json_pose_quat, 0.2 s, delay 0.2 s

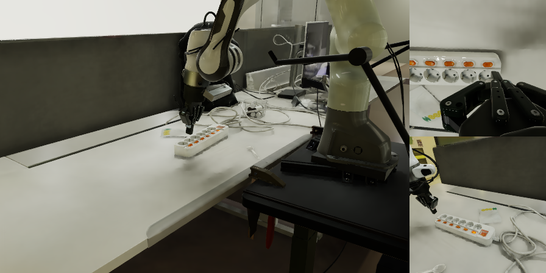R 474 147 95, 17 2 -99, -14 99 -1, 0. Camera -297 1060 465, 58 -75 -31, -79 -61 0
{"arm": {"position": [0.474, 0.147, 0.095], "rotation": [0.085, -0.068, 0.994, 0.003], "gripper": 0.000}}

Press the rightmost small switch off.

{"arm": {"position": [0.472, 0.139, 0.123], "rotation": [0.086, -0.066, 0.994, 0.004], "gripper": 0.044}}
